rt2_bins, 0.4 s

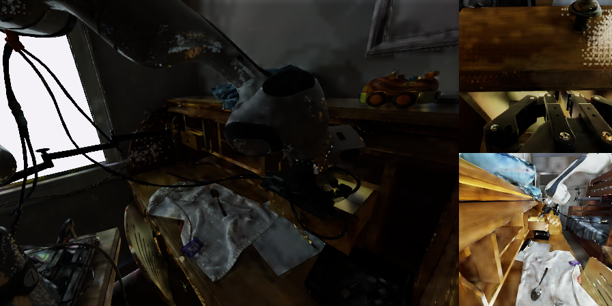R 710 -100 201, 52 17 -83, -30 95 1, 9. Camera 357 -394 490, 32 88 -35, 93 -36 -6

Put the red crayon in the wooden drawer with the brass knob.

0 128 128 128 128 128 128 255
